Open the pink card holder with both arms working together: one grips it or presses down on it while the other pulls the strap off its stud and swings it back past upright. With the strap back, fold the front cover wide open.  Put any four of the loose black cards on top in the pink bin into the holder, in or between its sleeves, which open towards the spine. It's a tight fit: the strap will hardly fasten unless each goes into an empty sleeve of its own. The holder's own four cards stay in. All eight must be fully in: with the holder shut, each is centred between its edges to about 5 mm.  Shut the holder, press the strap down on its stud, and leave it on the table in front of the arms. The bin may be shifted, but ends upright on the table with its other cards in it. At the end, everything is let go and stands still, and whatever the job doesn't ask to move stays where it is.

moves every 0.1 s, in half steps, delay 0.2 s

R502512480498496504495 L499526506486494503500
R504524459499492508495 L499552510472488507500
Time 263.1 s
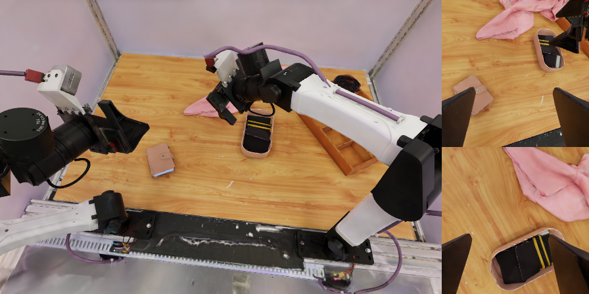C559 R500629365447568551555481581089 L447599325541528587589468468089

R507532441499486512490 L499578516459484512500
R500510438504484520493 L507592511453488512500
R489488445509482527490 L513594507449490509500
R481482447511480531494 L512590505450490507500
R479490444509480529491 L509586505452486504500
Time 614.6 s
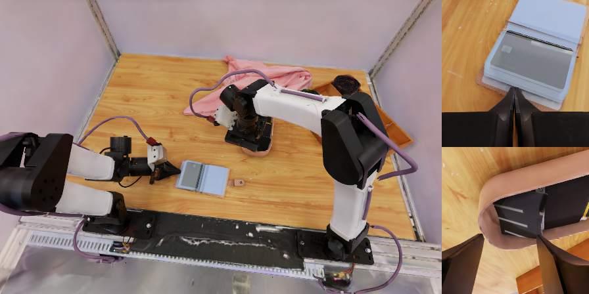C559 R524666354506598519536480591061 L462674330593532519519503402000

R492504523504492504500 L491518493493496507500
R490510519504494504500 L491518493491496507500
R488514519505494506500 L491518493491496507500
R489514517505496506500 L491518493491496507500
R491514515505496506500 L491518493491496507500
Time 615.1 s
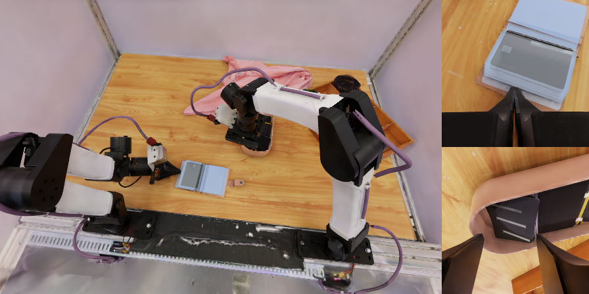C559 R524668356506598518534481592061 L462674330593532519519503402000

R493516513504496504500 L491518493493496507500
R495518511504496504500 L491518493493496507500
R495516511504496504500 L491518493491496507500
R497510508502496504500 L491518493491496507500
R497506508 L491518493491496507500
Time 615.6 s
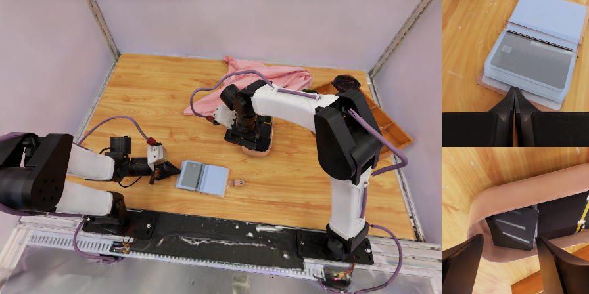C559 R523670357504598519534480592061 L462674330593532519519503402000

R497504506 L491518493491496507500
R497504506 L491518493491496507500
R495504507 L491518493491496507500
R497504506 L491518493491496507500
R497502506 L491518493491496507500
R498502504 L491518493491496507500
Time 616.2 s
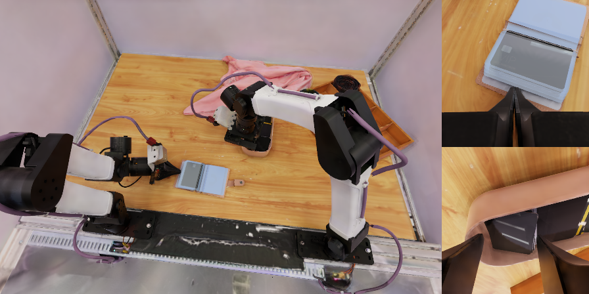C559 R523670357504598519533480592061 L462674330593532519519503402000

L491518493493496507500
L491518493491496507500
L491518493491496507500
L491518493491496507500
R500500500 L491518493493496507500
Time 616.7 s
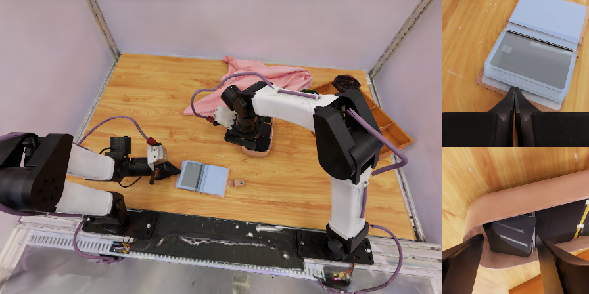C559 R523671358502598520532480593061 L462674330593532519519503402000

R500502500 L491518493491496507500
R498504500502502498500 L491518493491496507500
R498506502 L491518493491496507500
R498508502 L491518493493496507500
R500510502 L491518493491496507500
R500508502 L491518493491496507500
R502506500 L491518493493496507500
R502504498 L491518493491496507500
R502504498 L491518493491496507500
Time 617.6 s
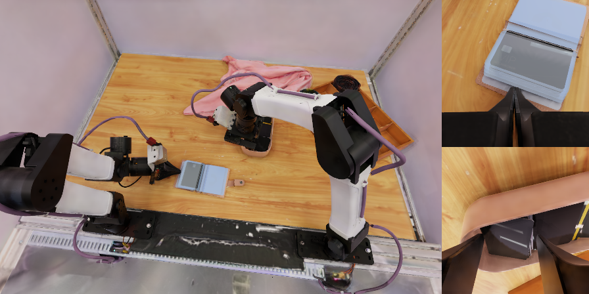C559 R523671359503598521533479592061 L462674330593532519519503402000

R502504498 L491518493491496507500
R502504498 L491518493493496507500
R502504498 L491518493491496507500
R502504498 L491518493491496507500
L491518493491496507500
L491518493491496507500
L491518493491496507500
L491518493493496507500
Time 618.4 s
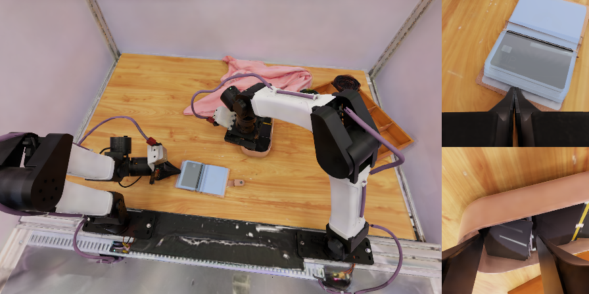C559 R523672359504598521533479592061 L462674330593532519519503402000

R500500498500502500495 L491518493493496507500
R500500498500502500495 L491518493491496507500
L491518493491496507500
L491518493491496507500
L491518493491496507500
L491518493493496507500
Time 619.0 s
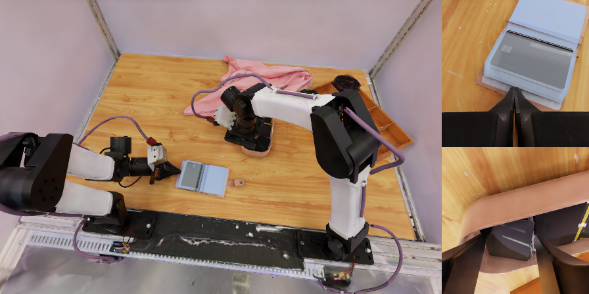C559 R523672358504598521534479592057 L462674330593532519519503402000

L491518493493496507500
L491518493491496507500
L491518493491496507500
L491518493491496507500
L491518493491496507500
R500498502500498500494 L491518493493496507500
R500498500500498500494 L491518493493496507500
R500498502500498500495 L491518493491496507500
L491518493491496507500
L491518493491496507500
L491518493491496507500
L491518493491496507500
L491518493493496507500
L491518493493496507500
L491518493491496507500
L491518493491496507500
L491518493491496507500
L491518493491496507500
L491518493491496507500
R500494500 L491518493491496507500
R500488500 L491518493491496507500
R500488500502500500504 L491518493493496507500
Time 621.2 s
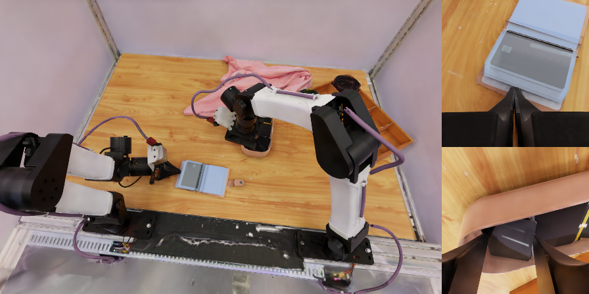C559 R523672358504598520533480592052 L462674330593532519519503402000

R500486500 L491518493491496507500
R500486500502502500506 L491518493491496507500
R498484502 L491518493491496507500
R498484502 L491518493491496507500
R498484502 L491518493491496507500
R496484504 L491518493491496507500
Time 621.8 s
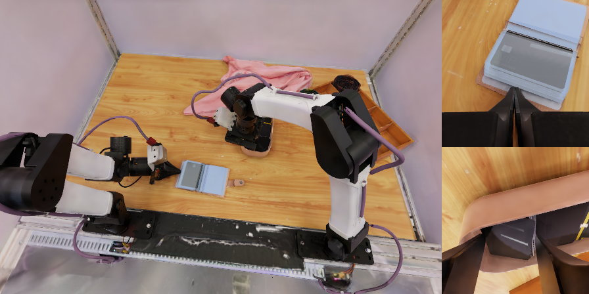C559 R524672358504598520533480592058 L462674330593532519519503402000

R496484504 L491518493493496507500
R496484504 L491518493491496507500
R496486504 L491518493491496507500
R496490504 L491518493493496507500
R498490502 L491518493491496507500
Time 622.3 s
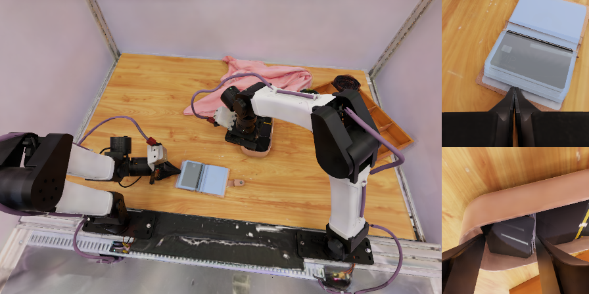C559 R524672358504598520533480592058 L462674330593532519519503402000

R498490502 L491518493491496507500
R498492502 L491518493491496507500
R498492500 L491518493491496507500
R498492500 L491518493491496507500
R498494500 L491518493493496507500
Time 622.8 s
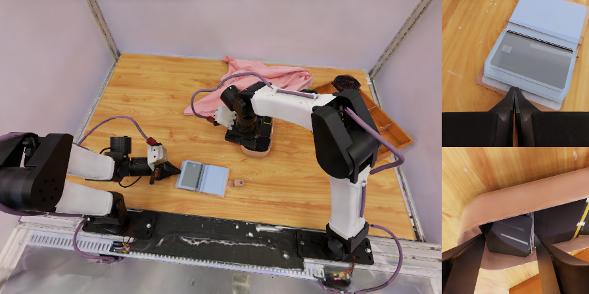C559 R524671358505598520533479592058 L462674330593532519519503402000

R498496500 L491518493493496507500
L491518493491496507500
L491518493491496507500
L491518493491496507500
R500506500494498503500 L491518493491496507500
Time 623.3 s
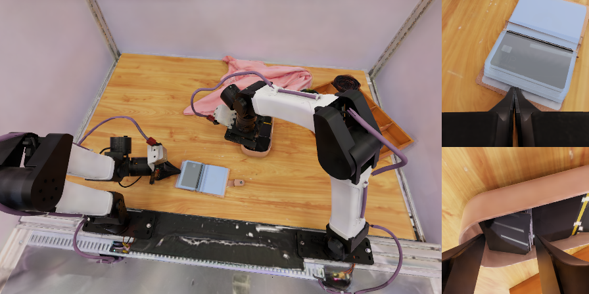C559 R523670358504598521534479592058 L462674330593532519519503402000

R498512500488496503500 L491518493491496507500
R496516498484496505500 L491518493491496507500
R496522498480494506500 L491518493491496507500
R499530492480494502500 L491518493491496507500
R507536489480494500500 L491518493491496507500
R509536489484496497500 L491518493493496507500
R507532491486496499500 L491518493491496507500
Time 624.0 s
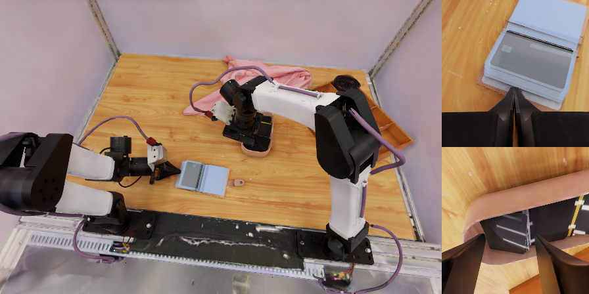C559 R521668359500598519534482592058 L462674330593532519519503402000

R507530493488496499500 L491518493491496507500
R505530493488496499500 L491518493491496507500
R508528495490496497500 L491518493493496507500
R504518496494496499500 L491518493491496507500
R500506498 L491518493491496507500
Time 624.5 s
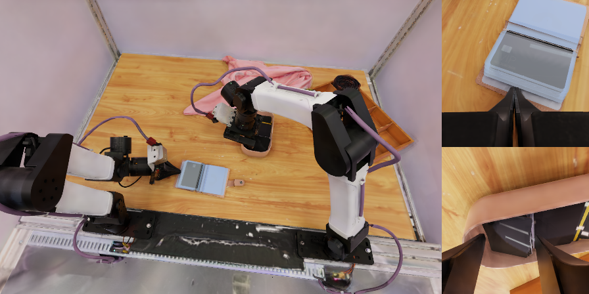C559 R522671358501599514533487593058 L462674330593532519519503402000

L491518493491496507500
L491518493491496507500
L491518493491496507500
L491518493491496507500
L491518493493496507500
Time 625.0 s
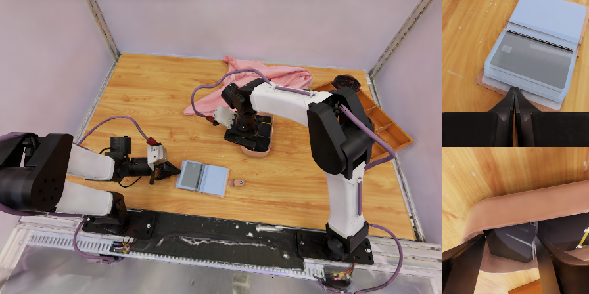C559 R522673358501599512532488594058 L462674330593532519519503402000

L491518493491496507500
L491518493491496507500
L491518493491496507500
L491518493491496507500
R498500500 L491518493491496507500
R498502500 L491518493491496507500
L491518493493496507500
L491518493491496507500
L491518493491496507500
L491518493491496507500
L491518493491496507500
L491518493493496507500
L491518493491496507500
L491518493491496507500
R502498502 L491518493493496507500
R505498506 L491518493491496507500
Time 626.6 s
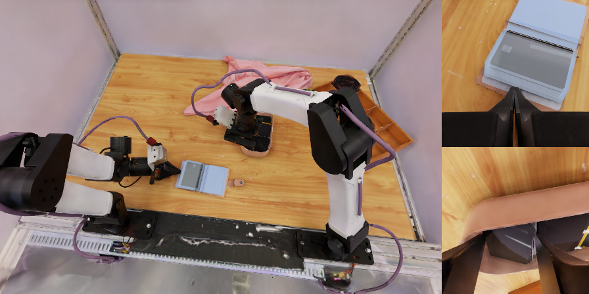C559 R522673358501599513532487594058 L462674330593532519519503402000

R505494512 L491518493491496507500
R504492518500496498500 L491518493491496507500
R504488526500494498500 L491518493491496507500
R505484532500490498500 L491518493491496507500
R505486532498490498505 L491518493491496507500
R508494525496488496505 L491518493491496507500
R510502519493490493500 L491518493491496507500
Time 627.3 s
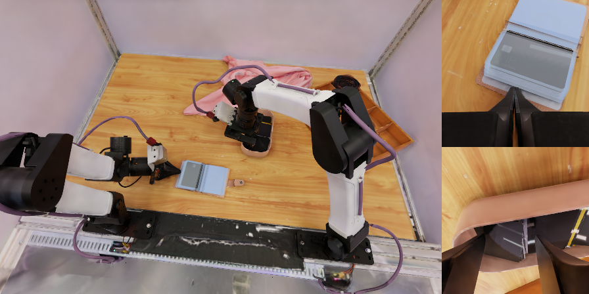C559 R522670362498599516530486594059 L462674330593532519519503402000

R510508517493490493500 L491518493491496507500
R510508517493490493500 L491518493491496507500
R510506517493492493500 L491518493493496507500
R509506511493494493500 L491518493491496507500
R507506507493496495500 L491518493493496507500
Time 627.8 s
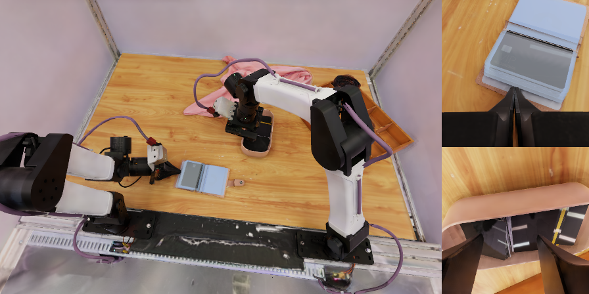C559 R522669366497599515526486595062 L462674330593532519519503402000

R508510501493496495500 L491518493491496507500
R508510499493496495500 L491518493491496507500
R508510501493498495500 L491518493491496507500
R508510501493498495500 L491518493491496507500
R506510501495498494500 L491518493491496507500
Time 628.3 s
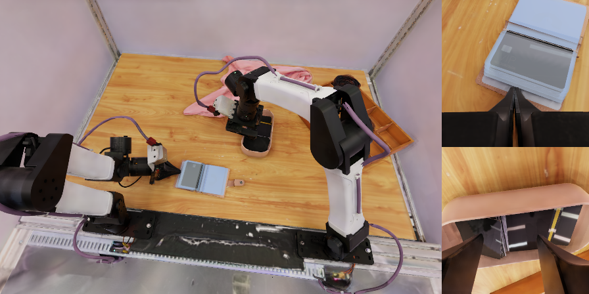C559 R523668366497599515525486596062 L462674330593532519519503402000

R504506500 L491518493491496507500
L491518493491496507500
L491518493493496507500
L491518493493496507500
L491518493491496507500
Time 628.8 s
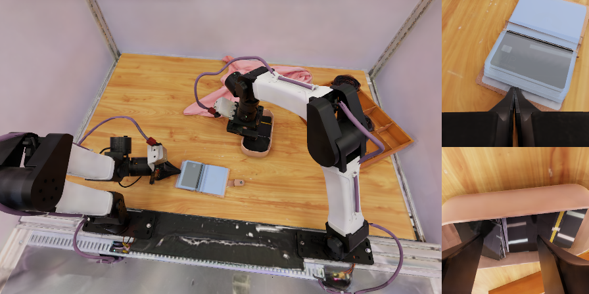C559 R523670366499599512524489596062 L462674330593532519519503402000

L491518493491496507500
L491518493491496507500
R499504488500504498500 L491518493491496507500
R498506478500506500500 L491518493491496507500
R497508470500508500500 L491518493491496507500
R499512464500510500500 L491518493491496507500
R495506466502510502500 L491518493491496507500
R495506468502512502500 L491518493493496507500
R494504476504512504500 L491518493491496507500
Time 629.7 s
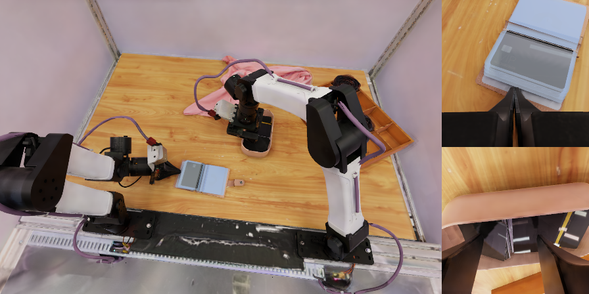C559 R524672363501599510525490596062 L462674330593532519519503402000

R493500485506510503500 L491518493491496507500
R493502491506510503500 L491518493491496507500
R495508492506510503500 L491518493491496507500
R495508492505508506500 L491518493491496507500
R495508492505506506500 L491518493493496507500
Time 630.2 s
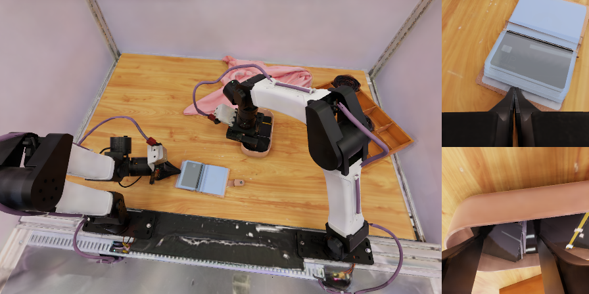C559 R524672361502599511528489595062 L462674330593532519519503402000

R493506493504506504500 L491518493491496507500
R493506493502506504500 L491518493491496507500
R493508493502506504500 L491518493491496507500
R493506493502506504500 L491518493491496507500
R493506493502504504500 L491518493491496507500
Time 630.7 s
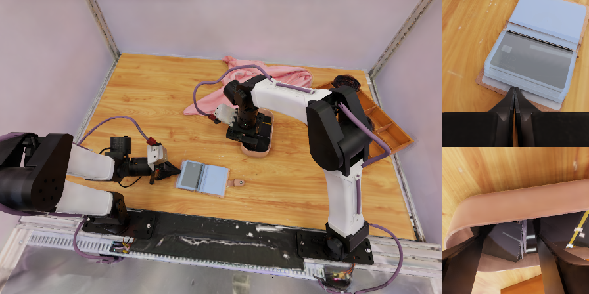C559 R524672361502599511529488595062 L462674330593532519519503402000

R493508493 L491518493491496507500
R493508493 L491518493491496507500
R493508493 L491518493491496507500
R493508493 L491518493491496507500
R498506498 L491518493491496507500
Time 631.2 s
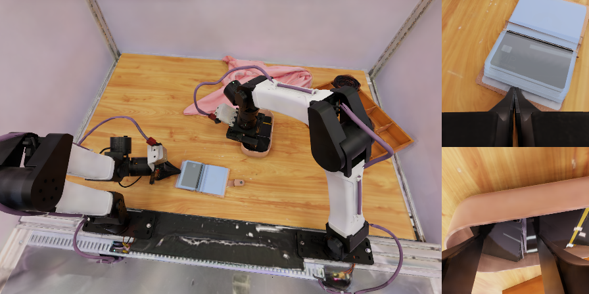C559 R524672361502599513530487595062 L462674330593532519519503402000

R500506504 L491518493491496507500
R501504512 L491518493491496507500
R504500520500496502500 L491518493491496507500
R503498528500494502500 L491518493493496507500
R501494532500490502500 L491518493491496507500
R501494532500492502500 L491518493491496507500
R503494530498492502500 L491518493491496507500
R504494526498490502500 L491518493491496507500
R504494526498490500500 L491518493493496507500
R506494526498490500500 L491518493491496507500
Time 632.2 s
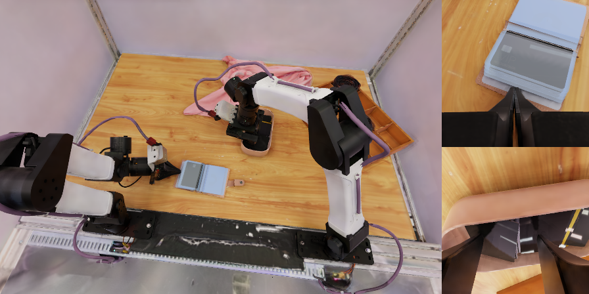C559 R524671364500599513528487595062 L462674330593532519519503402000

R507494528498490500500 L491518493491496507500
R508494523498490500500 L491518493491496507500
R508498517498492498500 L491518493491496507500
R507500513498494498500 L491518493493496507500
R505500510496494498500 L491518493491496507500
